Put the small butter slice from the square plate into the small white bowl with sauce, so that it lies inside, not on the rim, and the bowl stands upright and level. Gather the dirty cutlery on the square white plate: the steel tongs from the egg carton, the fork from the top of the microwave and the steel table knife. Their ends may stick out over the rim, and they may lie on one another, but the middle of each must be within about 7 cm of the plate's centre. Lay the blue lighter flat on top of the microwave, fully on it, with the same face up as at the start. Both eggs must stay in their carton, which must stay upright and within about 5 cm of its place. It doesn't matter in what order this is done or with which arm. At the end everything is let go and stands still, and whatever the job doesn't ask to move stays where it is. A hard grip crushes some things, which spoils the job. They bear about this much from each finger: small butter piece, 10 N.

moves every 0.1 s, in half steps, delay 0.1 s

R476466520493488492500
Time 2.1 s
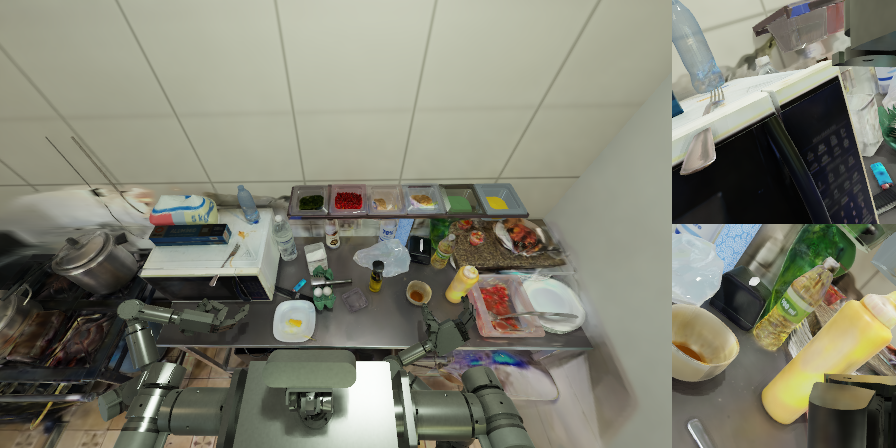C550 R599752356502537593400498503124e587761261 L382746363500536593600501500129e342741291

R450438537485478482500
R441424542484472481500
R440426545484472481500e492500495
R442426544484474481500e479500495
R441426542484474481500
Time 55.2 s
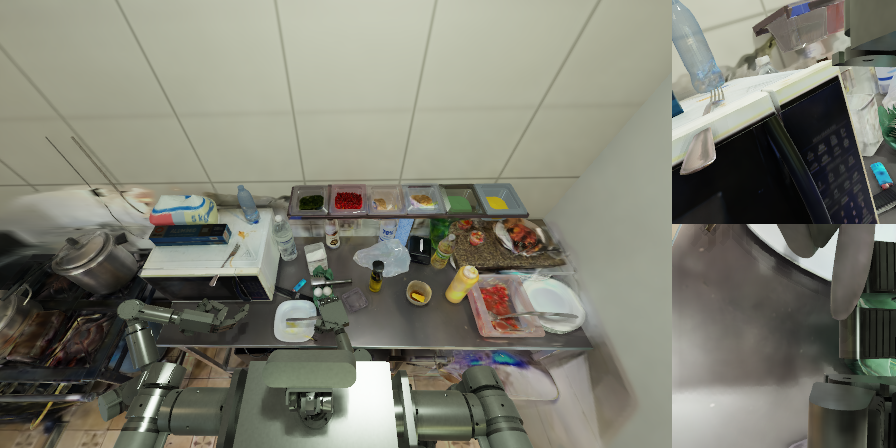C550 R478788362471596502483497402011e565757274 L382746363500536593600501500129e342741291

R421528501499468487500e478478575
R438528500498474488500e481476567
R456528504499478485500e481474561
R467522504499482487500e485476549
R479516506498488490500e487480537
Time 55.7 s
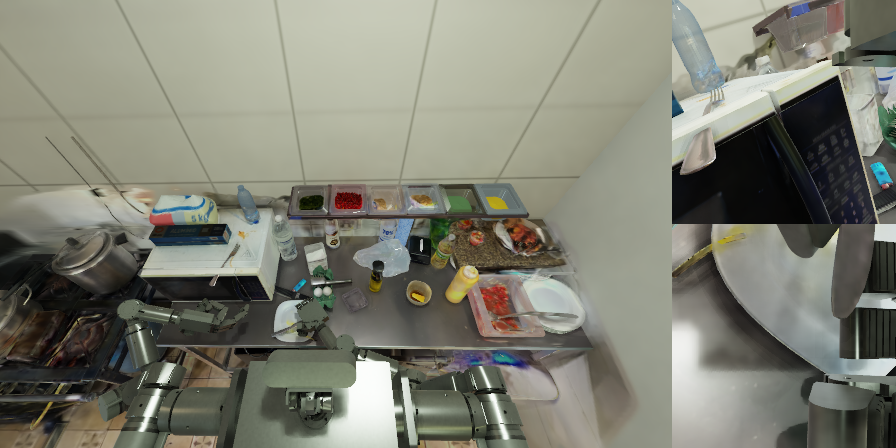C550 R460796362484599494508495400011e560752292 L382746363500536593600501500129e342741291

R487512505497492493500e491484527
R493506503499494496500e496490517
Re500498506
hold
hold
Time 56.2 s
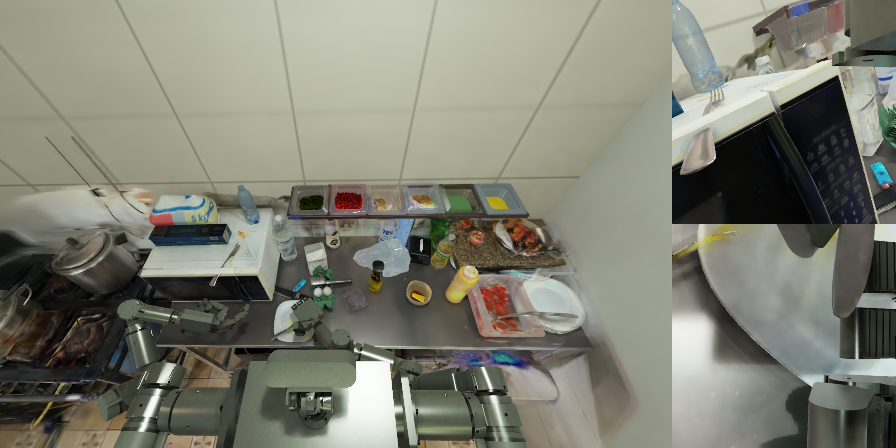C550 R457798363489599492514494401011e558748298 L382746363500536593600501500129e342741291

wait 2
R500510500
R501520502
R501522504
R499520503e481502467
R499520503e477502464
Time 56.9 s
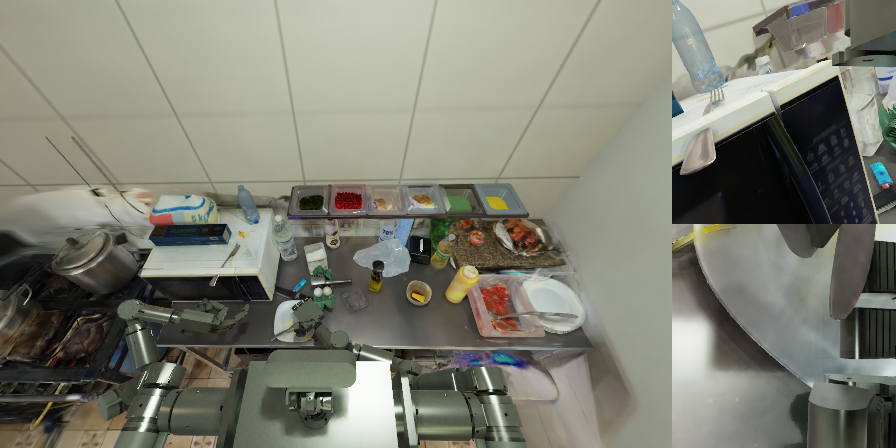C550 R458802364489599492514494401011e556748297 L382746363500536593600501500129e342741291

R501522502
R500512500500500500530
R501504502502500499530
R500498500500500500512
R500496500
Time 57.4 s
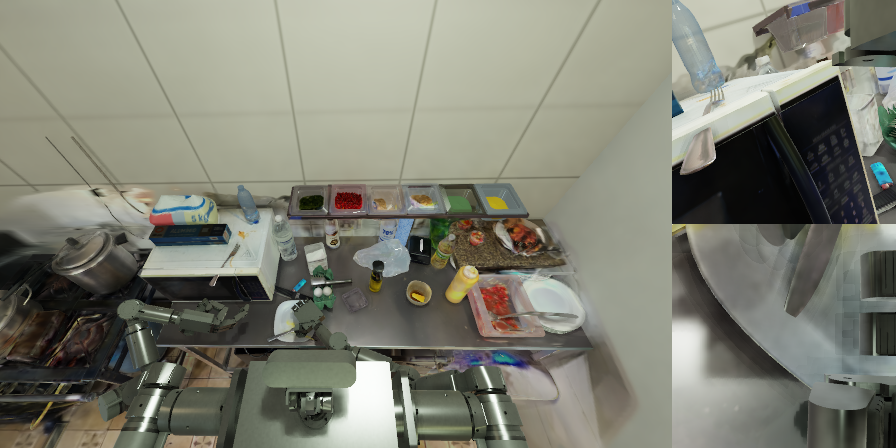C550 R457805364489599492514494401036e554748293 L382746363500536593600501500129e342741291

R493466492e497506480
R487436488e497508475
R514422492498504505500
R553420505498508505500
R569422507496510506500
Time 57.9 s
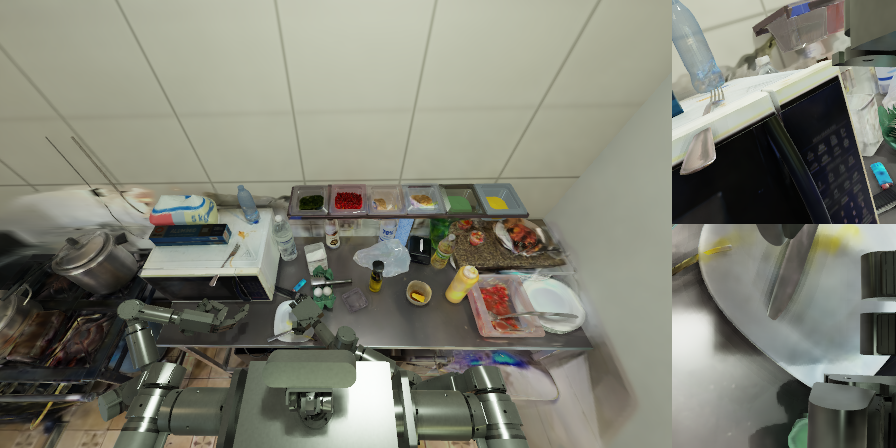C550 R459790363488599493513495401036e556751290 L382746363500536593600501500129e342741291

R577424511498510505500e550522491
R573424512498508505500e537518486
R573426510497508503500
R573422510498508505500
R575422512500510504500
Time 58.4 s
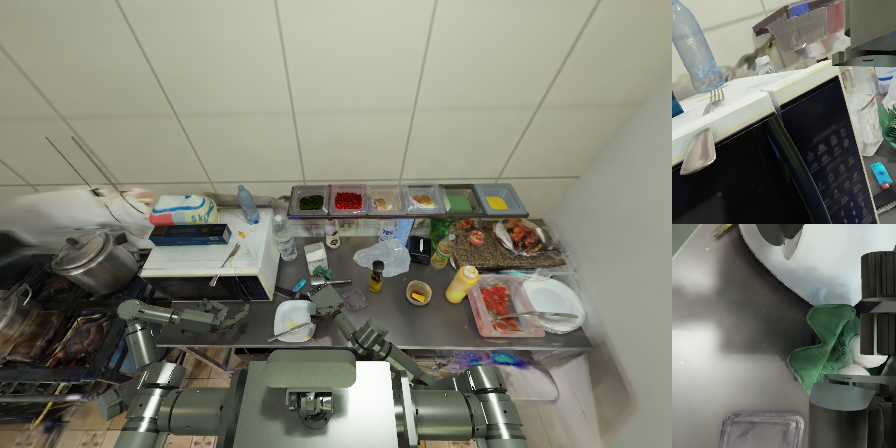C550 R480769366484598493504494400037e569755290 L382746363500536593600501500129e342741291

R573422512500510504500e512504498
R573422512499508503500e504500500
R538456505
R509492501
hold
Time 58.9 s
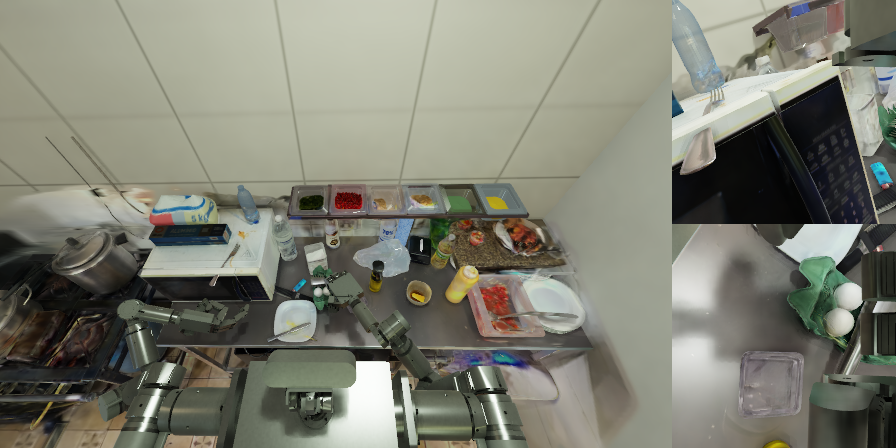C550 R495752369482598495498494400037e573756292 L382746363500536593600501500129e342741291

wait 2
R498502507e500500500
R499512526502504499500e500498506
R502522551506506498500e503496514
R506534571507506497500e503492520
R508544583507506497500e504490526
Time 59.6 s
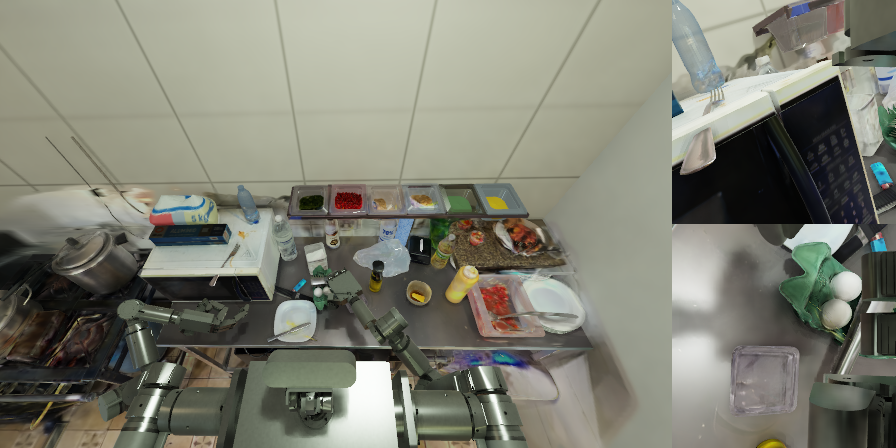C550 R495757376483598496495495400037e573755294 L382746363500536593600501500129e342741291

R515554593507506495500e502486532
R518560596505506496500e500484534
R521568588e500482534
R527570582500502500500e502482533
R526568567497502503500e502482532
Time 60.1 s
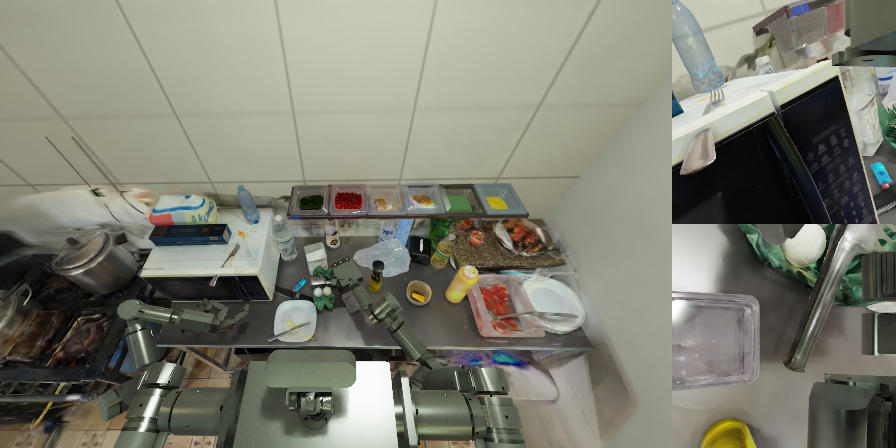C550 R500774400485599500490499400037e574752301 L382746363500536593600501500129e342741291

R525566555495500504500e501482530
R521556539494498507500e501484525
R516548524494498507500e501486519
R511534517496500506500e499488515
R506518510e499492509
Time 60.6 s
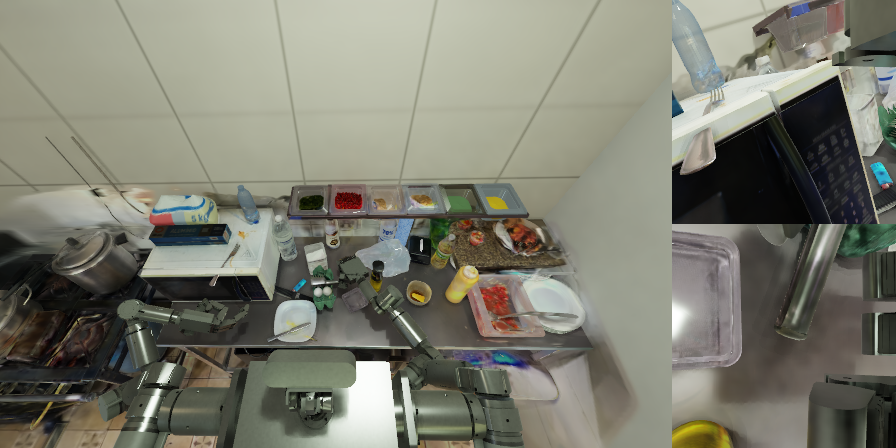C550 R506789412479598495490493401037e575748308 L382746363500536593600501500129e342741291

R502504506e500496504
R500500500
hold
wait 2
R503512501498496501500
R507522502498492501500
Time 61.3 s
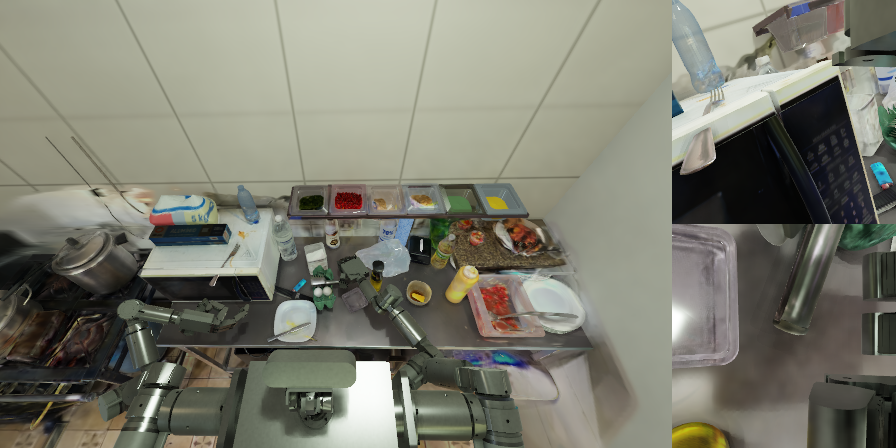C550 R506791413478597495491493401037e575747309 L382746363500536593600501500129e342741291

R508518503500494500500
R503520503
R500526500
R499520498
R498514501
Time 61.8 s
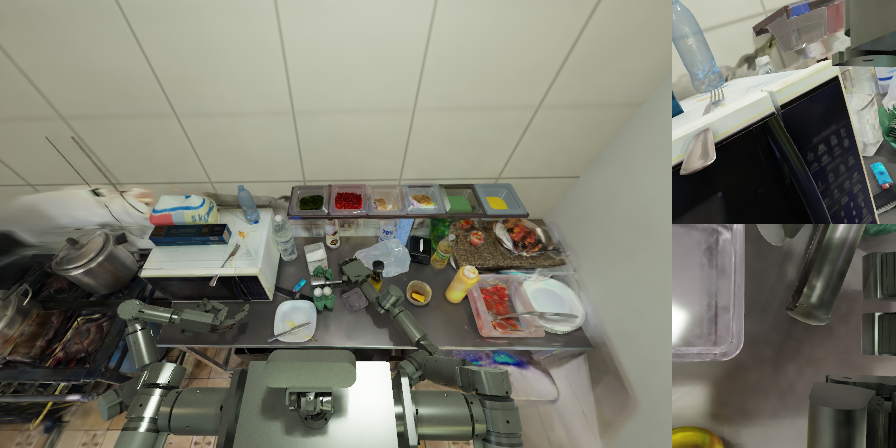C550 R507797413478597494494492400037e574746310 L382746363500536593600501500129e342741291

R498514501
R498508501
R500504500
R500504500500500500489
R500506500500500500489
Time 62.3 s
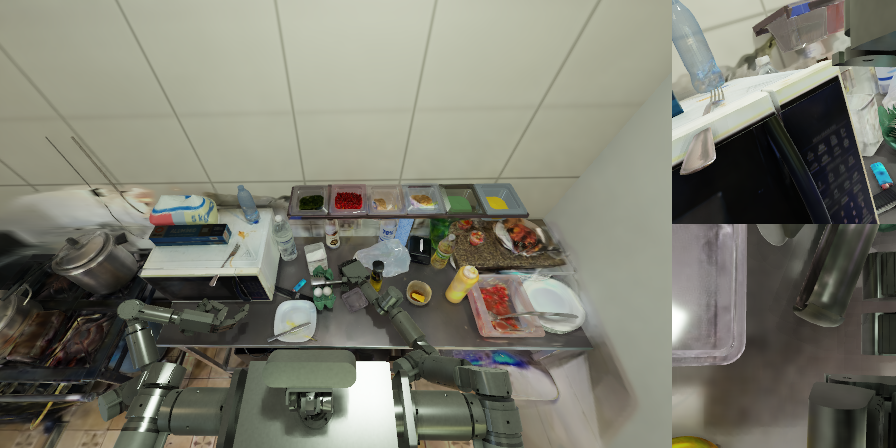C550 R507800413478597493494492400032e570745309 L382746363500536593600501500129e342741291

R500506500500500500494
R500508500500500500492
R500506500502500499489
R497504499502500499493
R497500499
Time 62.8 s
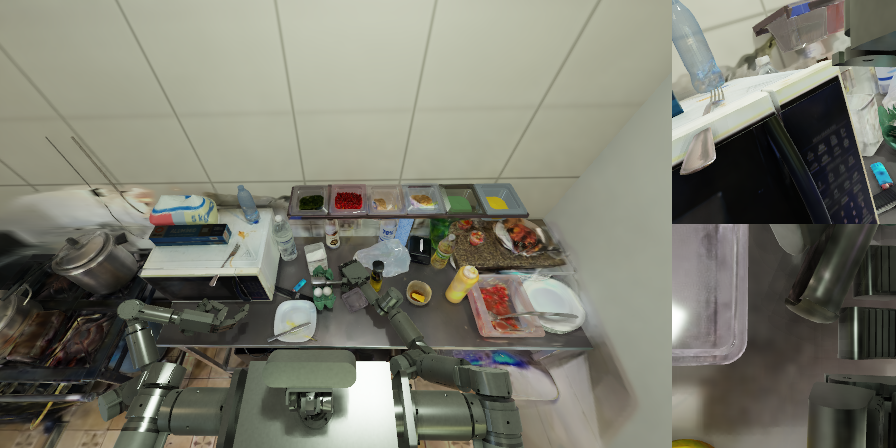C550 R507801413478597494494493400016e569744309 L382746363500536593600501500129e342741291

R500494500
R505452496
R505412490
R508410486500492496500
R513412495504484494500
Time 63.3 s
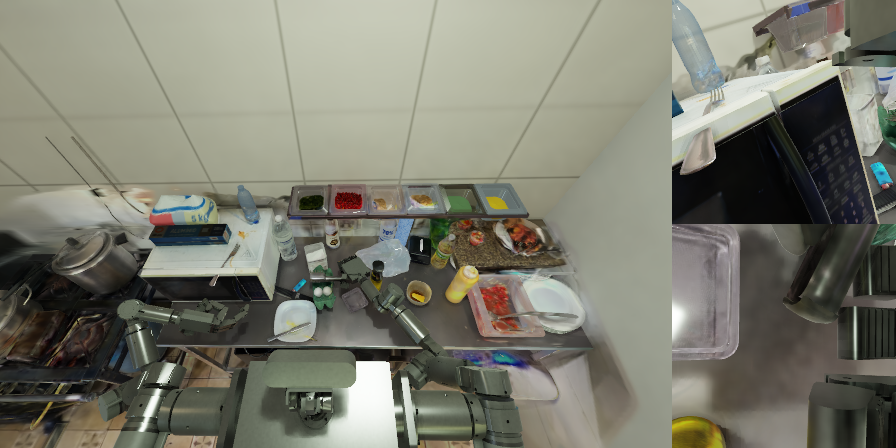C550 R507789412479598495496493400013e580746311 L382746363500536593600501500129e342741291

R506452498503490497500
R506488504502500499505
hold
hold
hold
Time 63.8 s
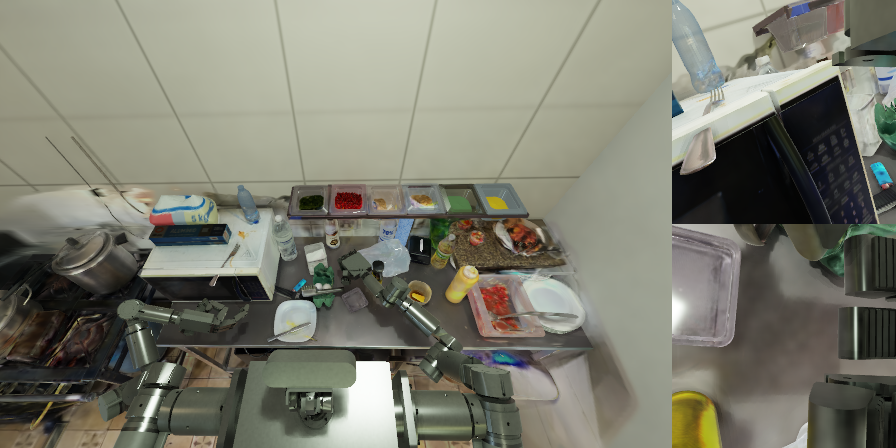C550 R508780411481598495501495400005e591743317 L382746363500536593600501500129e342741291

hold
R505478479503500503513 L503482507499486492481
R508458458508502505513 L504462516498472484481
R508468465508502505526 L505468513501478485490e494504472
R506478476504500505521 L503484507502490493486e480492471
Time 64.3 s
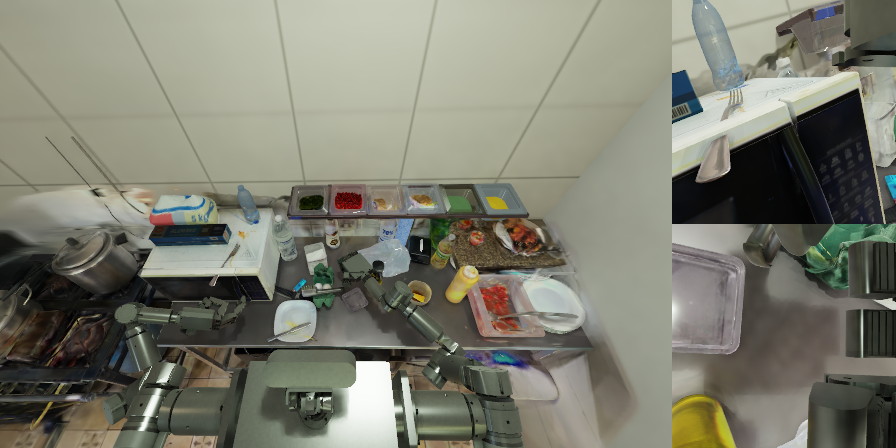C550 R508774406477597499501499400023e593746313 L382742365491537592599494512099e344743290

R505482479503500503508 L500490504500492496506
R505482481505502502500 L501488504500492494500
R504482481503502503500 L502488506500492494500
R504482481503502503500 L502488506500492496500e498500488
R504482481505500502500 L502488506500490496500e498500488
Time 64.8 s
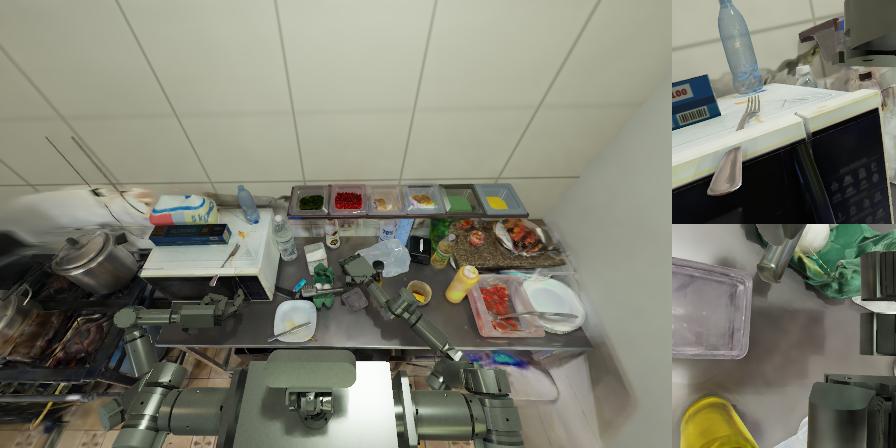C550 R509768401475597503499503400036e595750307 L383739366486538592597489520093e343744286

R504488488 L501494504499494496500
R506486489503502503521 L501492504499494496486
R507482484504502505520 L501488504500492496486
R506482483506502504509 L502488506500492494505
R509482484505502502500 L502490506500492494500
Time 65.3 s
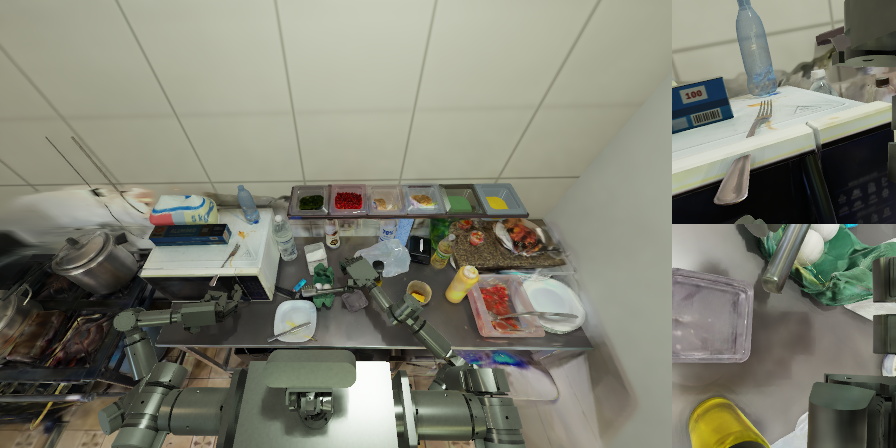C550 R510764396472596507499507400054e596752302 L383736368481539590595485527077e344745284

R508482482505502502500 L500488506500490496500
R508480482506502504500 L501486504500490494500
R508482482504502505500 L502488506500492494500
R505488490 L501492504
R507488491505500502519 L501492504501494497487
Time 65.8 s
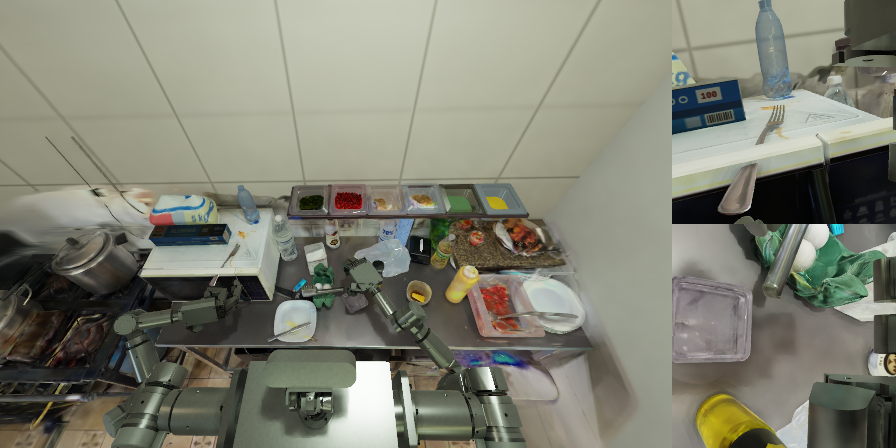C550 R512759392469594512497512401055e597755296 L384733369476541588592481534078e346747284

R512482487507502502519 L500490504500492496487
R513480484505502502508 L500488504500492494500
R511480485506502504500 L502488506500492494500
R511482485506502504500 L502488506500490496500
R511482485506502504500 L502488506500490496500
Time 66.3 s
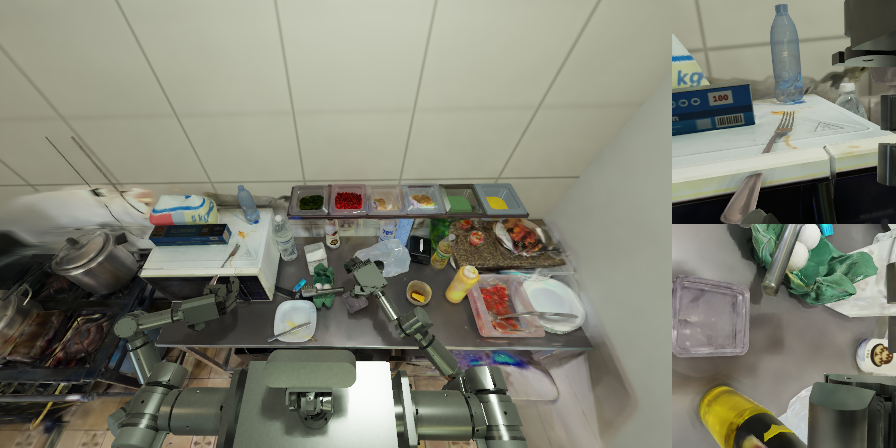C550 R516754388467593518494517402072e598757290 L384730370471542586588476541064e348748283

R512480487506502504500 L502488506498492494500
R509486490505502502500 L501492504499494496500
R508486488505502502519 L500492504501494497486
R509482486506502504519 L500490504500492496486
R512480487506502504509 L502488506500492494505
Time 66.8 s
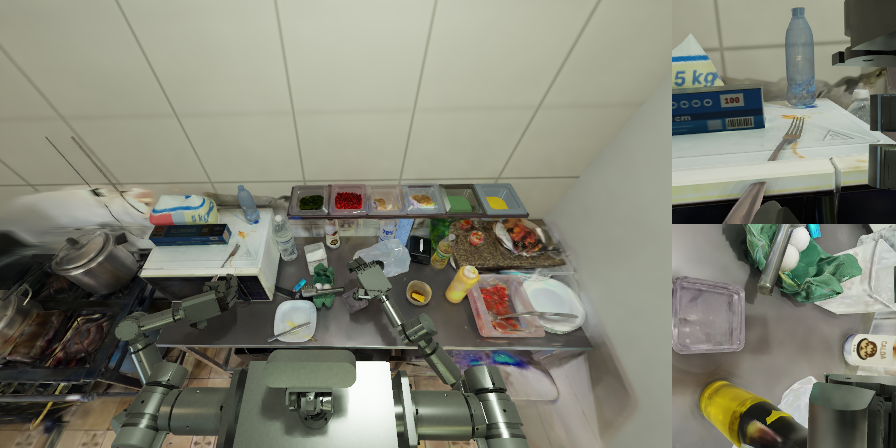C550 R519750385464590523492522403086e598759284 L384727371467544584584473547048e350750283

R512480487505502502500 L502488506500492494500
R511480485506502504500 L502488506500490496500
R511480485506504504500 L502488506500490496500
R511480485506504504500 L500488504500492494500e497500493
R508486488 L500492504500494496500e493498492
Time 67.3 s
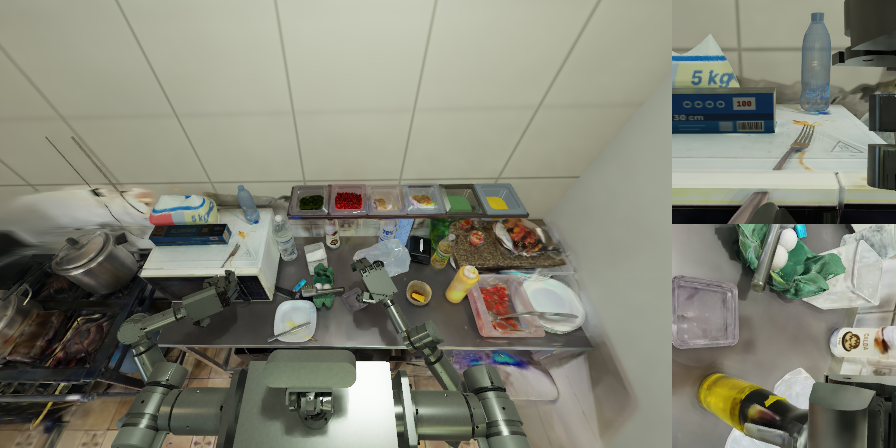C550 R522744381462588529489527404090e597760277 L385724373462546580578469554049e353751283

R508486488505500502519 L501492504499494496487
R510482487507502502519 L501488504499492496487
R511480485506502504509 L502488506500492496500
R511482485506502504500 L502490506500492496500
R512484487505502502500 L500488504500492496500
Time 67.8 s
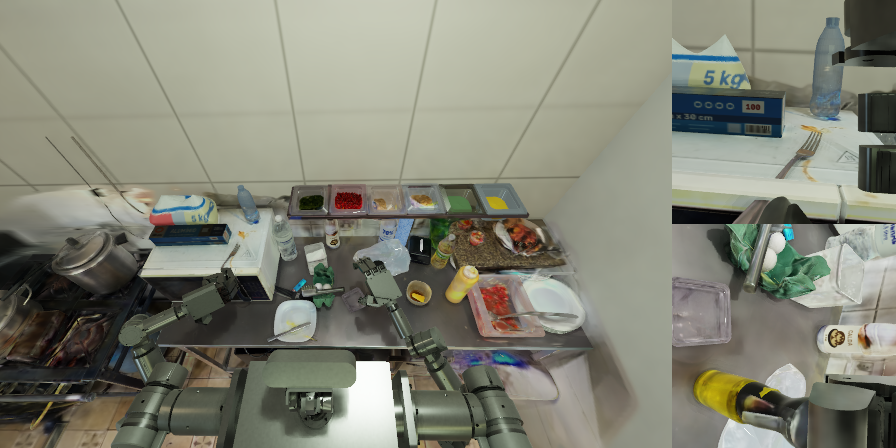C550 R524739378460585534487532406108e597761271 L385722374459548577573466560035e353751282

R510484487505502502500 L500490504500492496500
R509484490505502502500 L501492504500494496500
R507486491503502503500 L501492504500494496500e493498494
R507488491503502503500 L500492504499494498500e492496495
R518472480508504505513 L502478510498484490486
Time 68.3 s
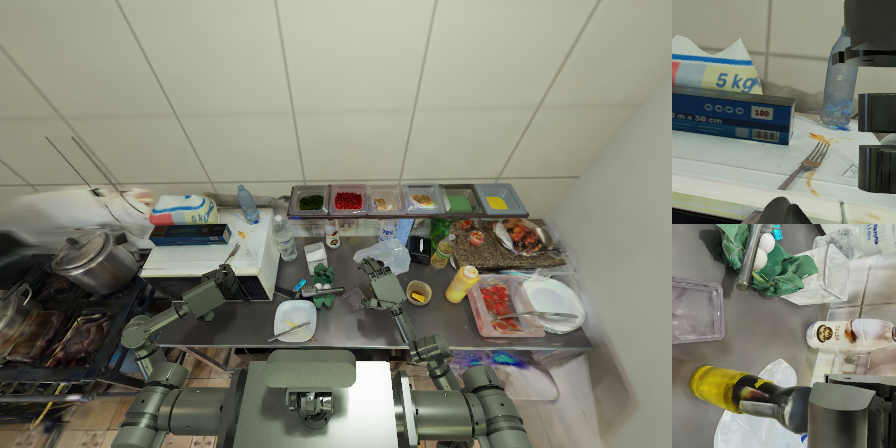C550 R527735375459582539484535408108e595761265 L385719375456550575567463564036e354752282

R526456468514504508513 L504462516498472484486
R515474479508502505506 L502474510501482491505
R502496495 L501492504
hold
hold
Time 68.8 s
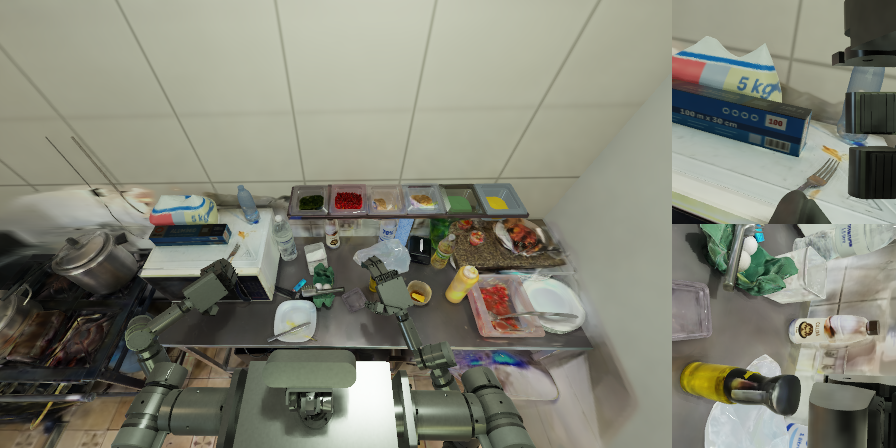C550 R531729370456578545480540411120e593760258 L386714377451554568555459573021e356753283

hold
L499498503501500497500e502502499
L495490510503496492500e509504501
L486478520508492488500e517506506
L477468530512488482500e524510508
L469460538514484475500e532510511
L459454544517478472500e540512515
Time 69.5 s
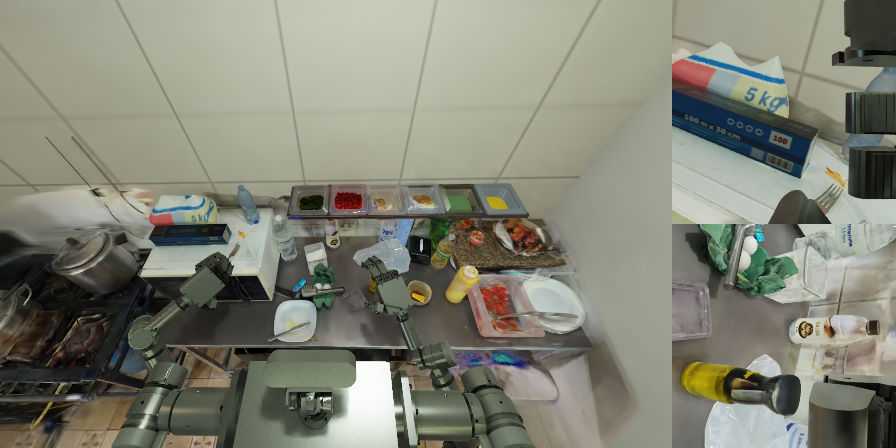C550 R531729370456578545480540411120e593760258 L382709382452555568545448573021e361754285

L448454548519474467500e547512516
L436460551519472465500e553512520
L426468552517468461500e559510524
L423478549516464459500e563506525
L417492547514462458500e570504526
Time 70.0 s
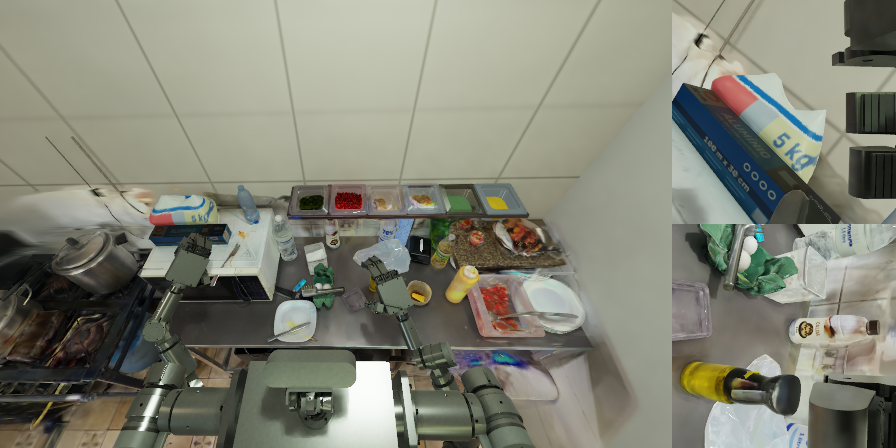C550 R531729370456578545480540411120e593760258 L365698396452559565505428569021e374757290

L418508543510460460500e572498530
L427526539506460459500e577494532
L439542536499460460500e579488532
L455552533496462461500e577482532
L470562527492464462500e578478530
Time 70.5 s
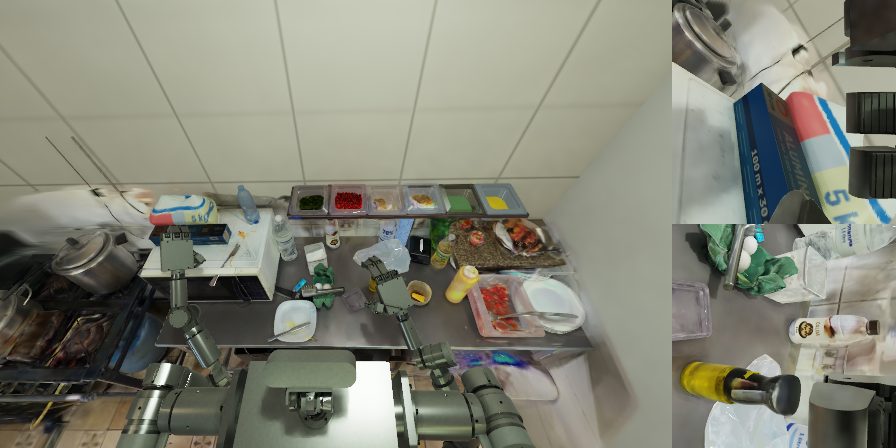C550 R531729370456578545480540411120e593760258 L346704407454573550454432557021e394756297

L492568523489466466500e577472528
L509568518485468467500e577468526
L531564514483474468500e574464525
L543556507480476476500e570462520
L559550503478480476500e571456518
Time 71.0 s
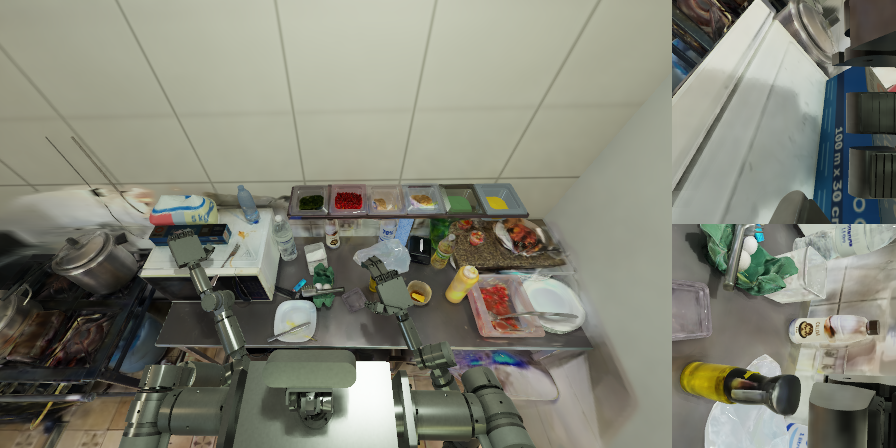C550 R531729370456578545480540411120e593760258 L347722412467590526422458545021e414748304

L565538496476482482500e564456516
L573528495480486482500e556458511
L569516490482488486500e548460507
L568508487482492488500e543462505
L561504485486494491500e537466503
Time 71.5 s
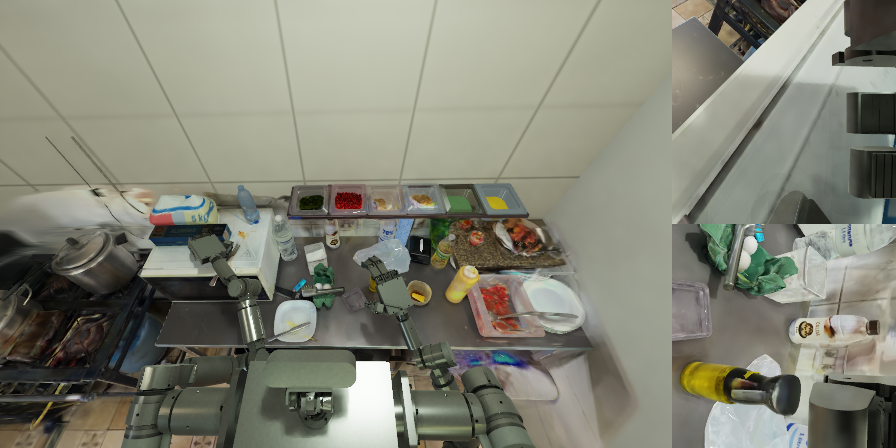C550 R531729370456578545480540411120e593760258 L365730410480598504410480539021e429737307

L553500486487496494500e530472501
L541496489490496495500e522476502
L529496491494498496500e516482502
L517496494495500498500e509490501
L506498498e503496501
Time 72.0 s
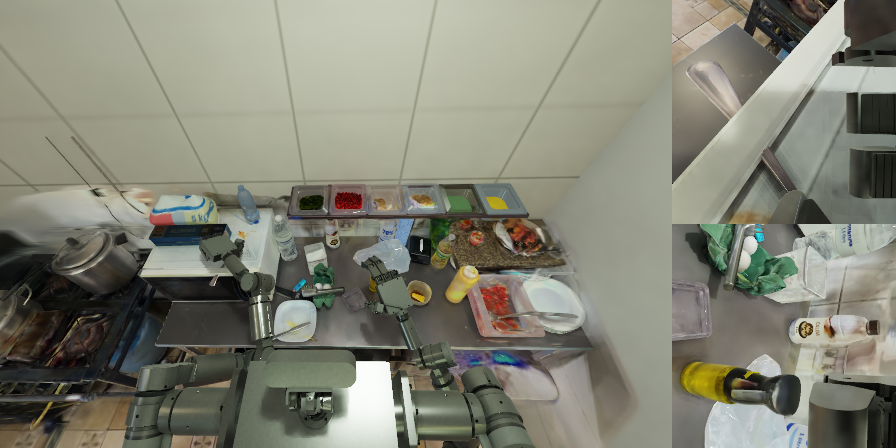C550 R531729370456578545480540411120e593760258 L376730407485599493408488538021e436731307

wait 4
L500502500
L500504500
L499506498
L499506498e478520500
L499504498e475522501
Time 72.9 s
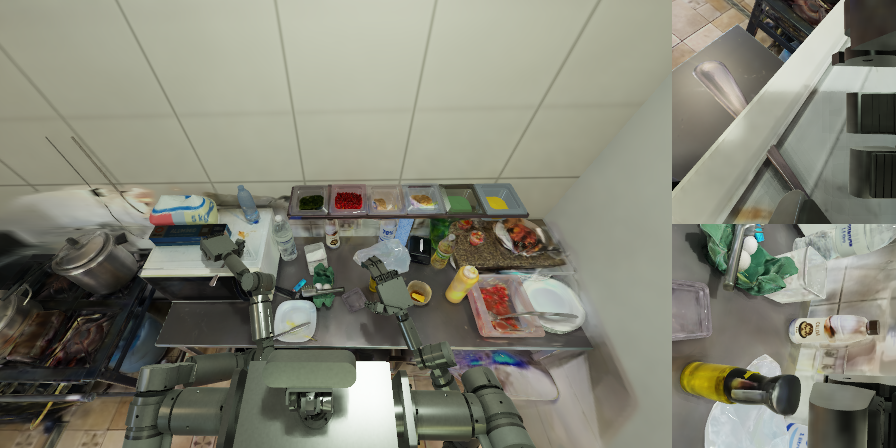C550 R531729370456578545480540411120e593760258 L377730407485599492408489538021e436731307

L498504501
L498506501
L499506498
L499504498501500502500
L500504500e484514498
